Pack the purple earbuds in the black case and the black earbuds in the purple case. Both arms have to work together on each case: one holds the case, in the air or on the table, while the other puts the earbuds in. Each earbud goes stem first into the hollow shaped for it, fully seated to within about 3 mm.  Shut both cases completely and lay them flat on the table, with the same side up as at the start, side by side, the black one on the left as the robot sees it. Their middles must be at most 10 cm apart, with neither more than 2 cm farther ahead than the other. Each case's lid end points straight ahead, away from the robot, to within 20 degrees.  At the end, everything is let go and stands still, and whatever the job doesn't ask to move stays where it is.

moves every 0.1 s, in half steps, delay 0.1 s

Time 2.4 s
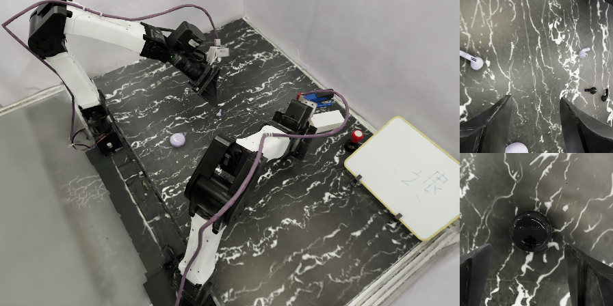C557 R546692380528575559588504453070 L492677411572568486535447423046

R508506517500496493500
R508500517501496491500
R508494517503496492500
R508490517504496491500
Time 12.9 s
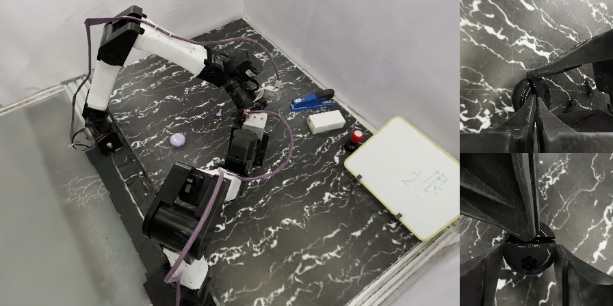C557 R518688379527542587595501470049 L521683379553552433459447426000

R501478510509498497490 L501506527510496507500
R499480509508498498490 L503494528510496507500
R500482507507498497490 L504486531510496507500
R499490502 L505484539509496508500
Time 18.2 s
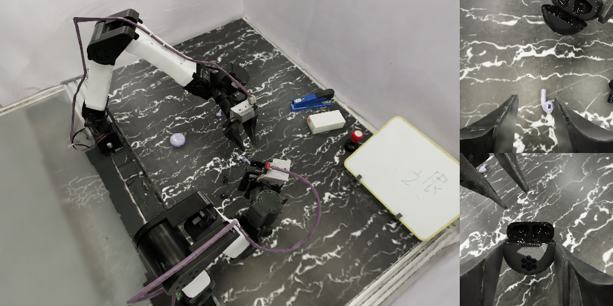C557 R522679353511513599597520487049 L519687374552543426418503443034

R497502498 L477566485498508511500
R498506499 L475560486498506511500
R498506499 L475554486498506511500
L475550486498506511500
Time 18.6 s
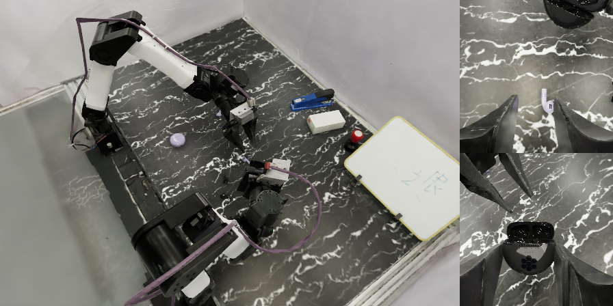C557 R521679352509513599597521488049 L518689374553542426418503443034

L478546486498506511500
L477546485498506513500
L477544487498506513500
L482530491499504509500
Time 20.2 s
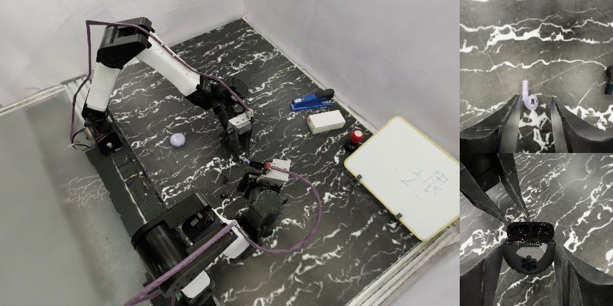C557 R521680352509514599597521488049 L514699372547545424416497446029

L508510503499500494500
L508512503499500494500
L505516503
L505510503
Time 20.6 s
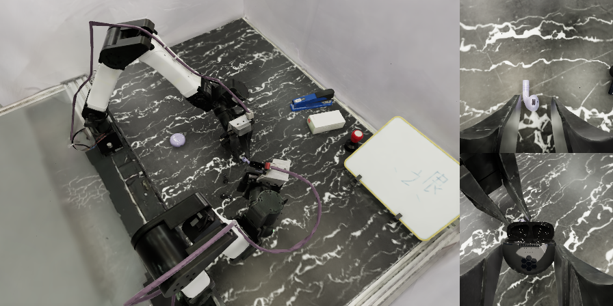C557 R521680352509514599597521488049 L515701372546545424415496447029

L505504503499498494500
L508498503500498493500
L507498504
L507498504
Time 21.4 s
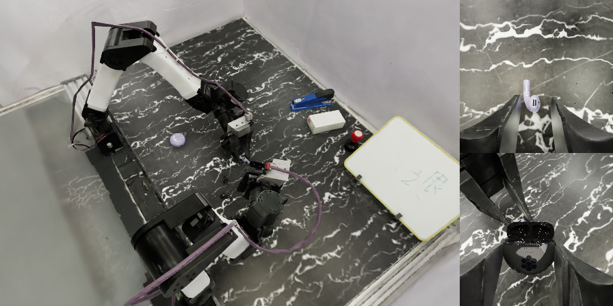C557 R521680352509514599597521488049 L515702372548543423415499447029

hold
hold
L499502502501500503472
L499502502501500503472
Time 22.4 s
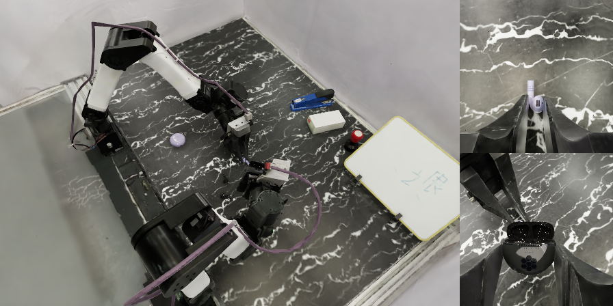C557 R521680352509514599597521488049 L515701372548543423415499447014

hold
hold
L502480501
L502460501
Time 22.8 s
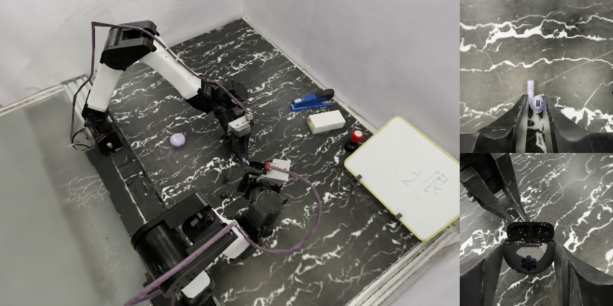C557 R521680352509514599597521488049 L515701372547544423415498447014

L499432502
L497404501502500494490
L500400500502500489490
L491388499513504480490
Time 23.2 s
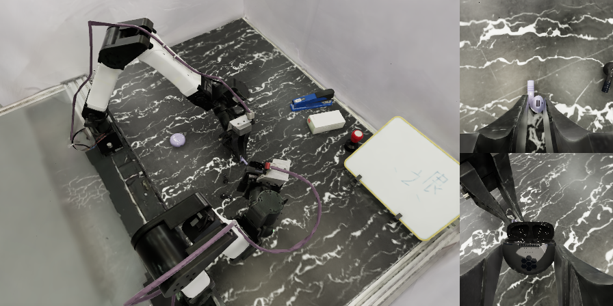C557 R521680352509514599597521488049 L513698372545546423416493447014

L476394501526508474490
L455402504539512473490
L442404501546516470490
R482490505504490501490 L432414501549518472490
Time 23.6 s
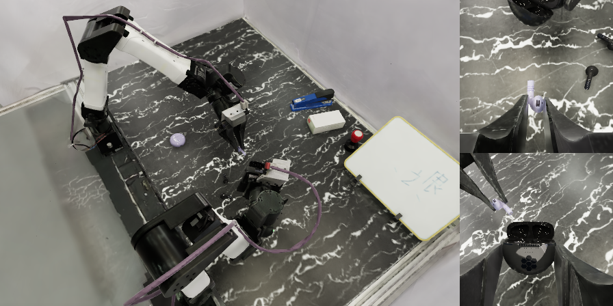C557 R521680352509514599597521488049 L510684372546550426414505450014

R465482513508480503490 L427430505552518474490
R447474518511470505490 L427444510554520480490
R434470524513462506490 L429450511555522481490
R427470524512458508490 L436452513555524481490
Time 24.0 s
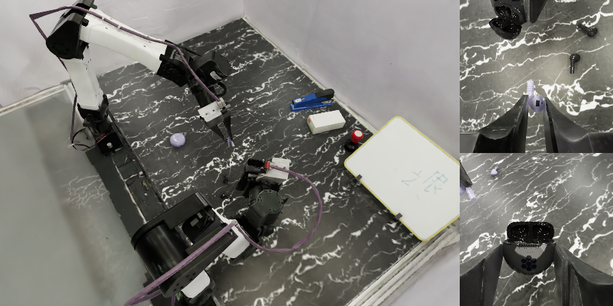C557 R519677353504510599597522494049 L501672370545560434411525462014

R420472524510456507490 L446446513555524478490
R421478522506456509490 L459438512552526474490
R421480522506456509490 L466438509552526474490
R422482521503456509490 L471442508551528476490
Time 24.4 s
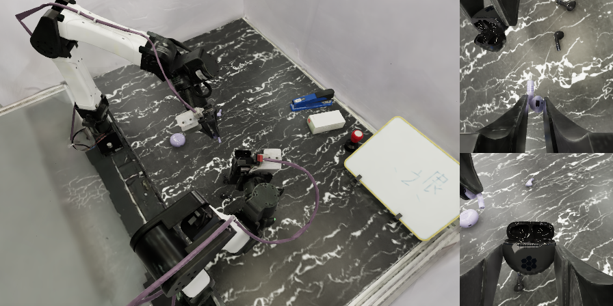C557 R510671357486503599597522513049 L493667370540572444409537482014

R423484519502456511490 L476446508550528478490
R423486516501456510490 L480448509550530478490
R424488517499456509490 L482448510550530478490
R425490516498456511490 L482446510549532477490
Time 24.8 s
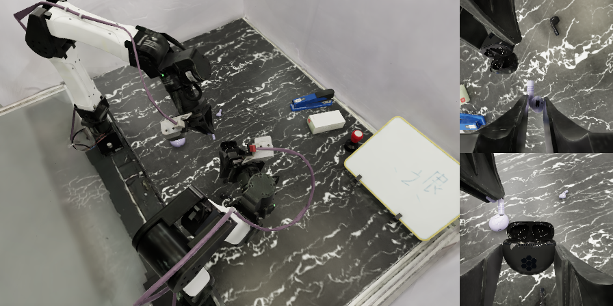C557 R501665361467498594592523532049 L489662369537581455411544505014

R431492515496460509490 L483450508546530477490
R444500509495468508490 L488458511536522481490
R460506503493478507490 L490460508534522481490
R471510500494484506490 L497458501530524479490
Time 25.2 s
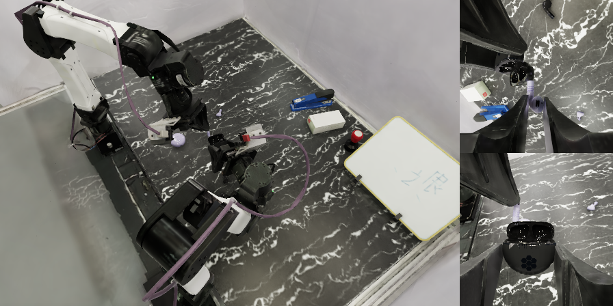C557 R494662363453496588585523547049 L486658369535587467415545527014

R478514500494490506490 L500468493528522480490
R484516499494494506490 L501478491521516483490
R487518501493494507490 L503484495514510485490
R487518501492494505490 L506490494508506488490
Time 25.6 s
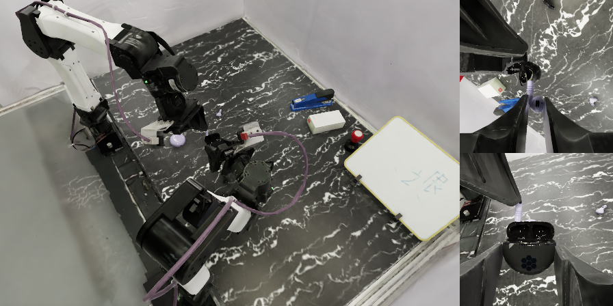C557 R492661363449496586583523550049 L485656367537589474420545541014

R489516502494496506490 L507496493504504491490
R493510500495498504490 L507500493504502491490
R498510499 L508506491501502491490
R501506498 L510508492501502491490
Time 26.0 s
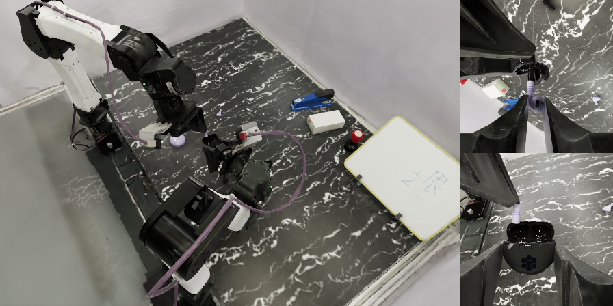C557 R490662363448496585582525552049 L484656366537589474422545543014

R501506498 L510506495501500491490
R501506498 L511500498501500491490
R501506498 L511498498501500491490
R501504498 L510500499501500491490
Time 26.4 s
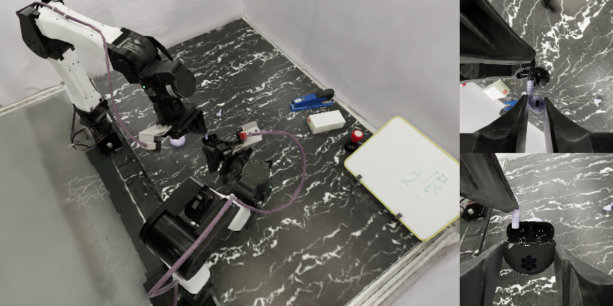C557 R490663363448496585582526552049 L485657365537589474422545544014

R499504497 L510500499501500491490
L508498498502500494490
L506492499
L506490499
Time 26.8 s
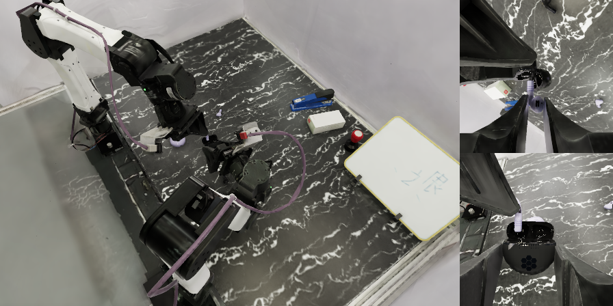C557 R490663363448497585581527551049 L485658365538589475423546544014

L503492499
L500494500
L500494500
L500494500
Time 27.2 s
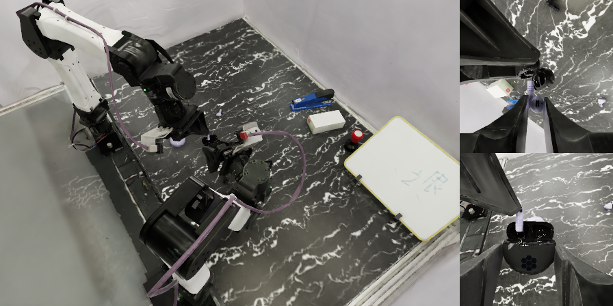C557 R490663363448497585581527551049 L486658365539589475423546544014

L500496500
L500496500
L498496499
L498496499
L500496500
L500496500
L500496500
L499496502
L500496500
L499496502
L500496500
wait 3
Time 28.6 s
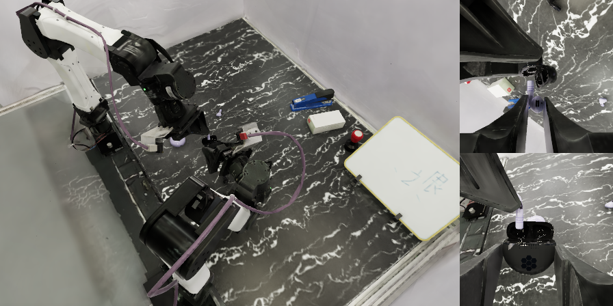C557 R490663363448497585581528551049 L486657365540588475424547544014

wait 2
L498504499
L501508496498500499490
L502512494
L501516491
L503516492
L502518494
L501518498
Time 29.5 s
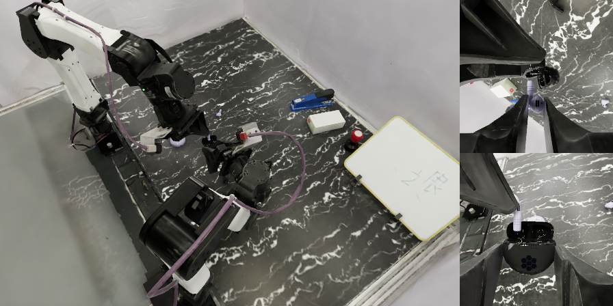C557 R490663363448497585581527551049 L486657364540588474424548544014

L500518500
L500518500
L500518500
L500516500
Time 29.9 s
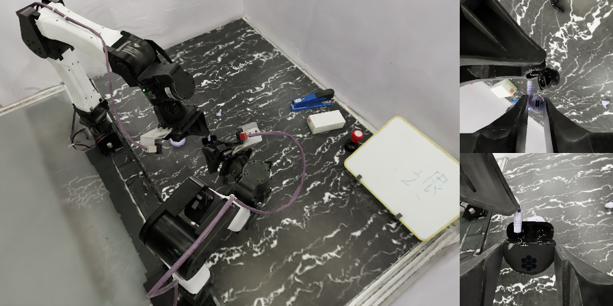C557 R490663363448497585581527551049 L486657364540588474424548545014

L501508498
L501504498
hold
hold
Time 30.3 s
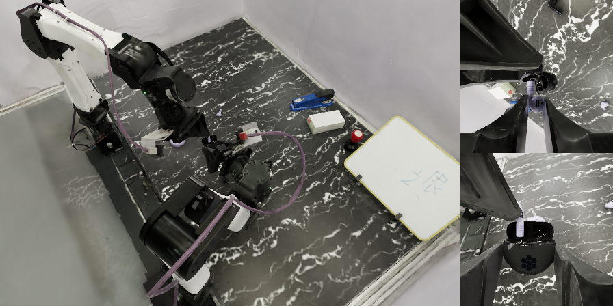C557 R490663363448497585581527551049 L486659364540588474424548544014

hold
hold
L499504497
L499506497
L501508496
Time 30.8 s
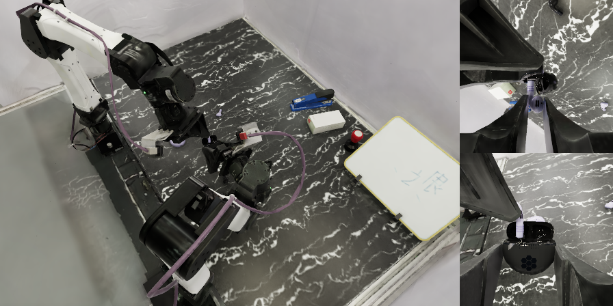C557 R490663363448497585581527551049 L486659364541588474424548544014

L503510495
L507508497
L509506497
L511506498
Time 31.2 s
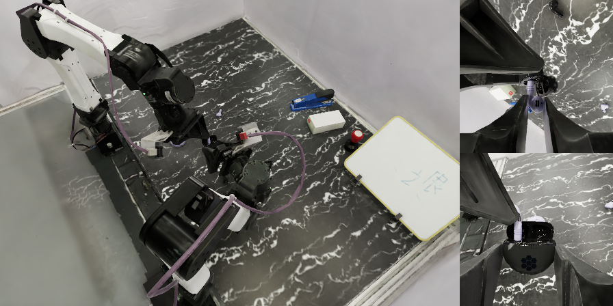C557 R490663363448497585581527551049 L486659363541587473424549544014

L511508498
L511508498
L511506498
L511506498
L511506498
L510502499
L508496498
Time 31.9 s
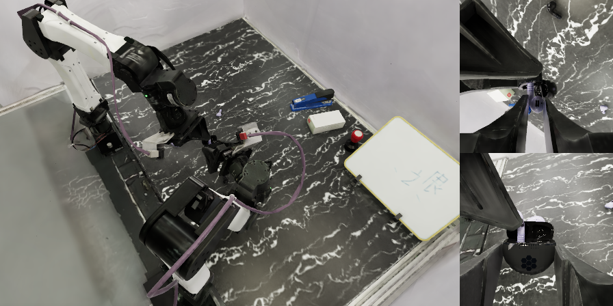C557 R490663363448497585581527551049 L487661363539588474424547544014

L506492499
L503492499
L502496501
hold
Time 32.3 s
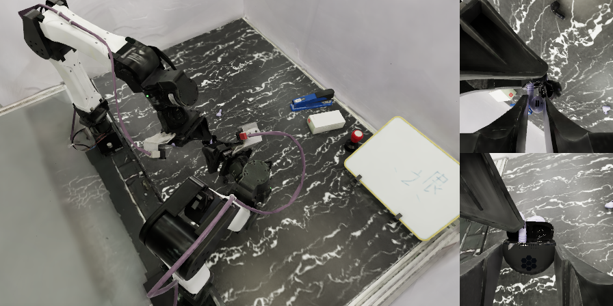C557 R490663363448497585581527551049 L488660362540588474424548544014

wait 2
L502502501
L504504501
L505506496
L504510493
L504510491
L505510489
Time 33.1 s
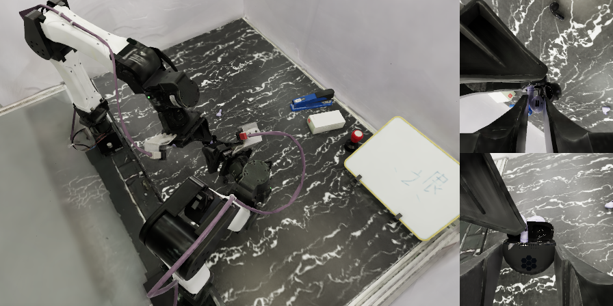C557 R490663363448497585581527551049 L488661362540588474424547544014

L503510492
L500510493
L499508494
L501508496
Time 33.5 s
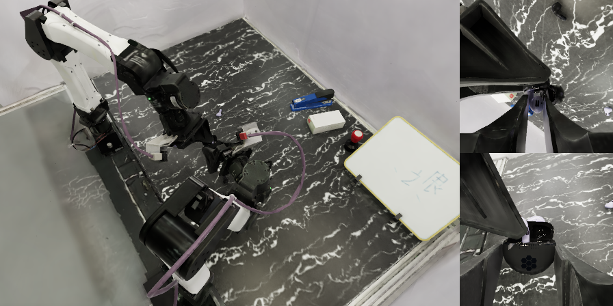C557 R490663363448497585581527551049 L489661362540588474424548544014

L499508494
L501508496
L499508497
L501506498
L500506500
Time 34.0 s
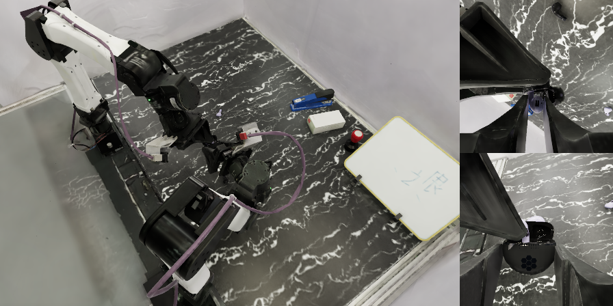C557 R490663363448497585581527551049 L489661361541588475424548544014

hold
hold
hold
hold
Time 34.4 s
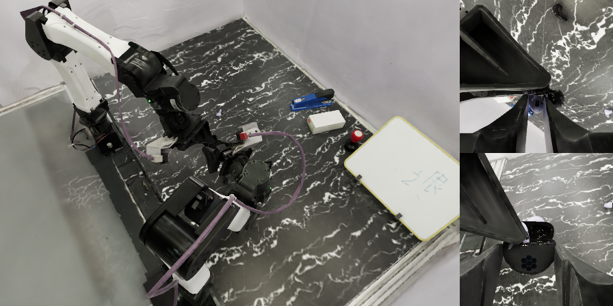C557 R490663363448497585582527551049 L489662361541588474424548544014

hold
R502500501 L496502499
R505500503500502500490 L494502498498500503490
R505500503 L494502498498500503514
R505500503 L494500498499500502513
R503500502 L494500498499500502512
L493502500
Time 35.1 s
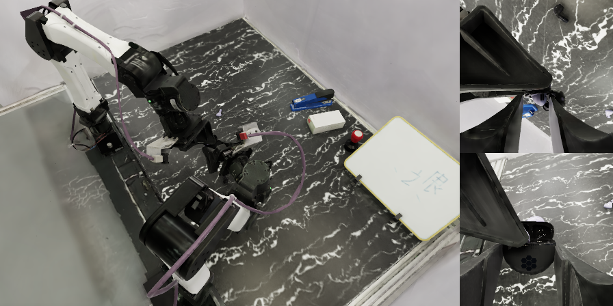C557 R490663363448497585582527551049 L489662361541587474424549544025

L492502502
L492502502
L492502502
L492502502
L492502502
R502500504 L490492508
R505500503 L487484513
R505500503 L486474522
R505500503 L483464527
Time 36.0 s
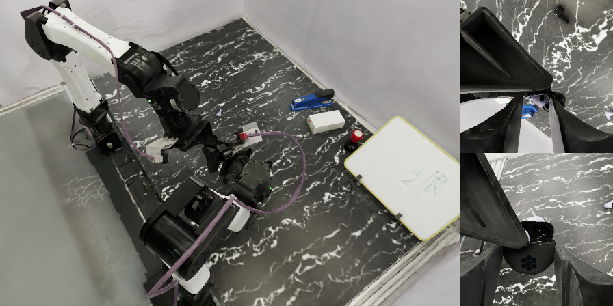C557 R490663363448497585582527551049 L489662361541587473424549543026

R505500503 L483454537
R505500503 L484446547
R513514506498514499490 L494460572505494508512
R522530507497526498490 L504476586506490513512
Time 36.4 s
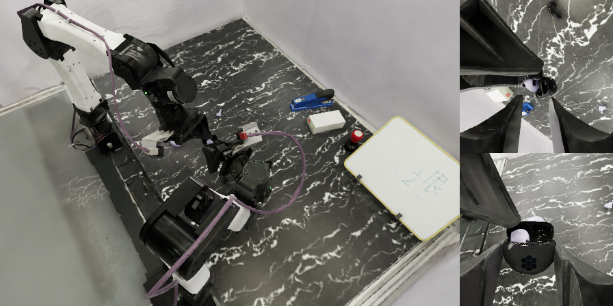C557 R490663363448497585582527551049 L486659364538589474422546543027

R526540505495534497490 L514484585506490513509
R523548505492542497490 L517506580505492518500
R523546508493546496490 L520530572505494522500
R518534509496540495490 L518536557503496521500
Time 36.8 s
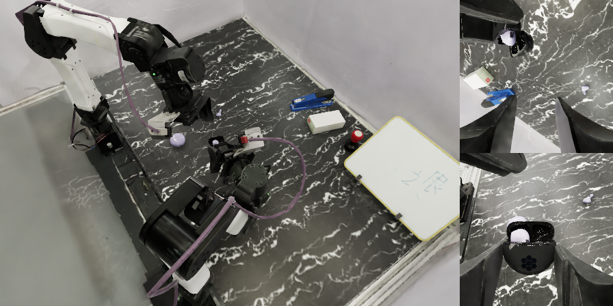C557 R495667365462499592589526537049 L486658377533592478415539536037

R516524508497540491490 L521540556503496521500
R519518508499544487490 L525538557501496520500
R516514505499540487490 L525530550500496514500
R518518502496542488490 L526536560501494517500
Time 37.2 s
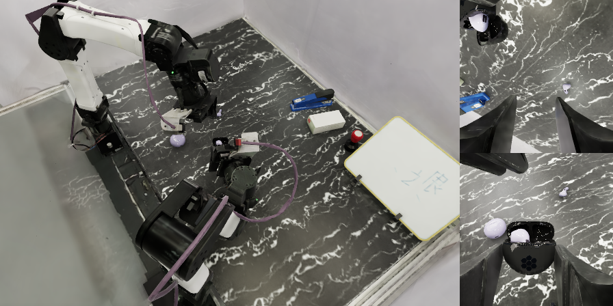C557 R496671367479502598595524520049 L488667386522596481409527531037

R524522499496546488490 L523538563501494517500
R522522495495542490490 L522530557501496517500
R522520495493544488490 L522536565501494517500
R528514494494546487490 L518540567501494517500
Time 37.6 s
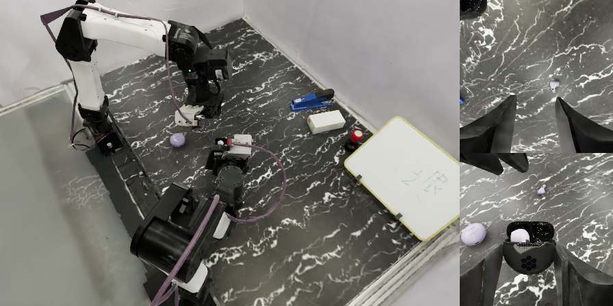C557 R498674369497505600598520502049 L490674396513598483405517525037

R526510493496542488490 L517534559500496514500
R528512487496542488490 L515542562499496516500
R533514483494542487490 L515546562499496516500
R532514480493540488490 L514546559500496514500
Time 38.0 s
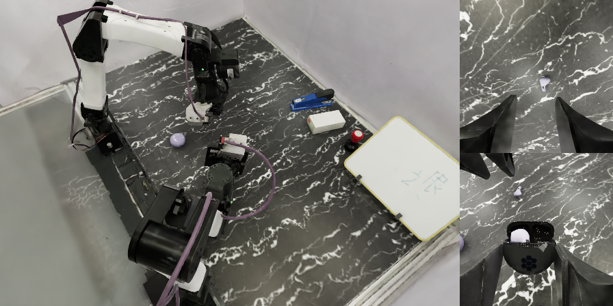C557 R500675370515507599598514484049 L491681404505598483402509519037

R531512477493536488490 L511548560501494513500
R530512476494530491490 L508542553501496510500
R525512476495524492490 L510534547501496506500
R520512477494520494490 L512528544
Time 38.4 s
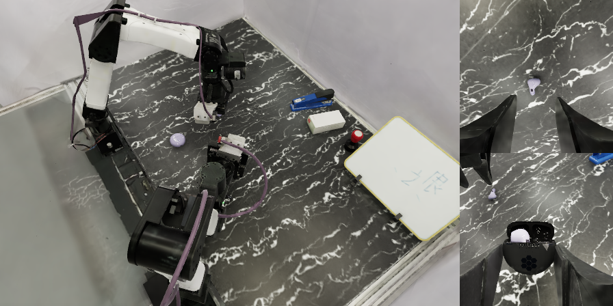C557 R505676369531508595594509468049 L491689412498598483401500513037

R511512479496514495490 L513522535503500499500
R502510482495508497490 L514522526
R496510483 L511526519
R493510486 L508530517
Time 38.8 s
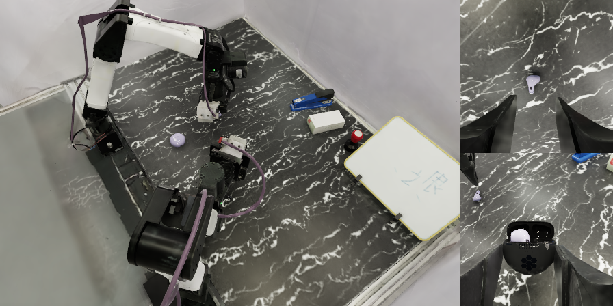C557 R507677368538508592592507462049 L492692415499598483401501511037

R490506486498498499490 L504532517
R489504488 L504530517
R489504488 L505530518
R489502488499496497490 L505526518503502499500
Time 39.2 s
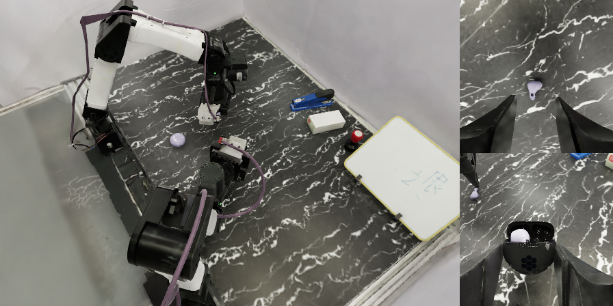C557 R507678367538509592592507461049 L492695415499598483401501511037

R489498491 L505522518
R493492496 L504516517
R496492499 L504510517
R497496501 L502510518
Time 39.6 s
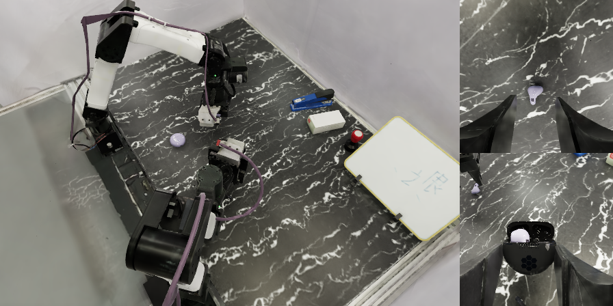C557 R506678366538510592592506462049 L493697415499599483401501511037

L501510517
R499496502 L500510514
R499496502 L501506510
L501502506
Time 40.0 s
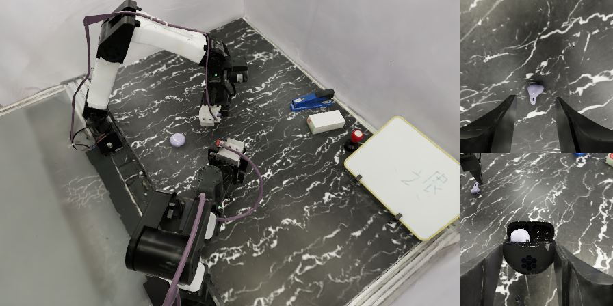C557 R506678366538510592592505462049 L493698417499599483401501511037

L502498504
L502498501
L502498501
hold
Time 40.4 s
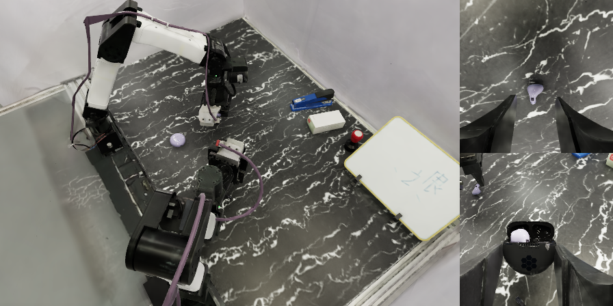C557 R506678366537509592592505462049 L493698417498599484401500512037

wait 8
L501508503500500500495
L501514503499500502495
L499518504
L498522503
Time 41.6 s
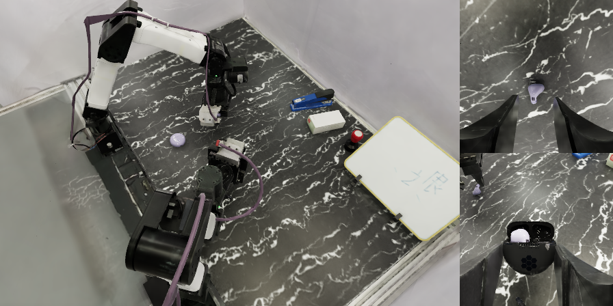C557 R506677366537509592592505462049 L493699417499599484401500512033

L499522502
L498520499
L495524497
L492528497
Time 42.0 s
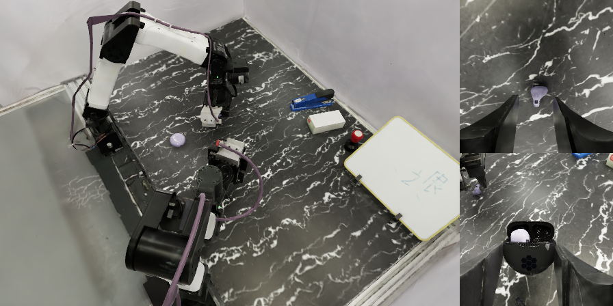C557 R506677366537509592592505462049 L494700418499599484401501511033

L489528498
L489522498
L491516496
L489512498
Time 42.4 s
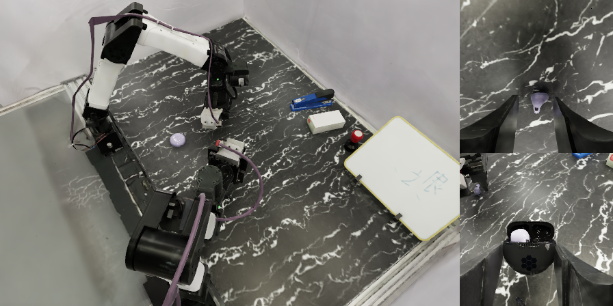C557 R506677366537509592592505462049 L494702418499599484401501511033

L489512498
L488512497
L489510498
L494506498
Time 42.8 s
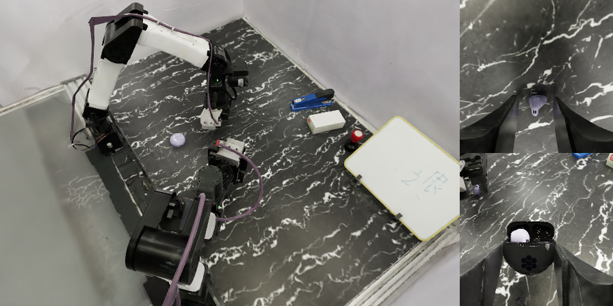C557 R506677366537509592592505462049 L493703418498599484401500512033

hold
hold
hold
L499502497500500500467
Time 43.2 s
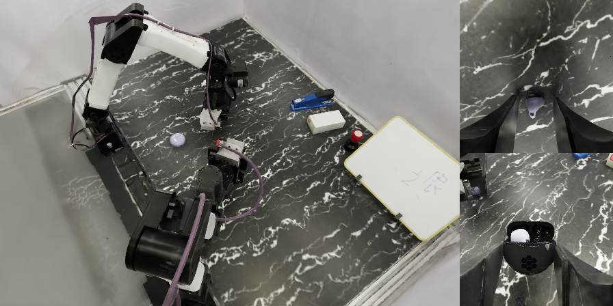C557 R506677366537509592592505462049 L493704418498599484401500512033

L499502497500500500467
L499500497500500500479
L499500497500500500485
L501500498500500500485
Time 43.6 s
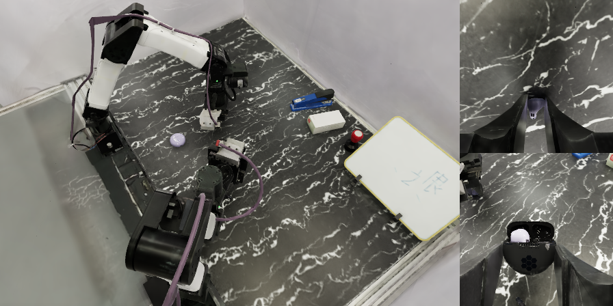C557 R506677366537509592592505462049 L493704418498599484401500512016

L501500498500500500485
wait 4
L501480498
L500460500
L500430500
L501402498
L503402499
R508498503501506498490 L508398488493486496490
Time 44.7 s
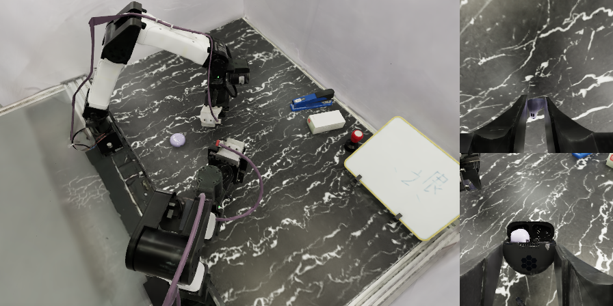C557 R506677366537509592592505462049 L494699418497599484401499512016

R516494505501512498490 L511396479486470496490
R522492510501518498490 L522392469480456494490
R525490514502522497490 L525398461477448495490
R523490520502524497490 L522416455475444498490
